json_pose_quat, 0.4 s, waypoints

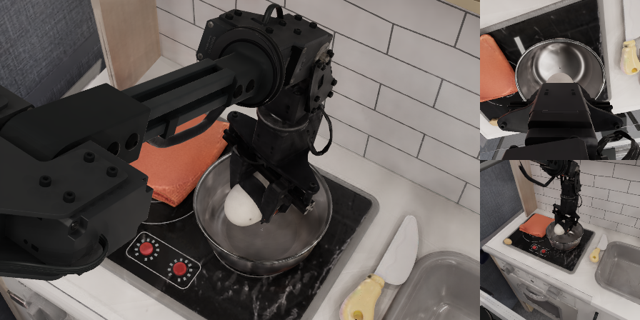R 335 4 70, -20 5 -98, -26 -97 1, 29. Camera 43 -174 616, 47 32 -82, 56 -83 0
{"arm": {"position": [0.335, 0.004, 0.070], "rotation": [0.011, -0.986, 0.131, 0.105], "gripper": 0.029}}

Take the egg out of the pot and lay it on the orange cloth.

{"arm": {"position": [0.355, 0.072, 0.085], "rotation": [0.004, -0.995, 0.005, 0.097], "gripper": 0.000}}
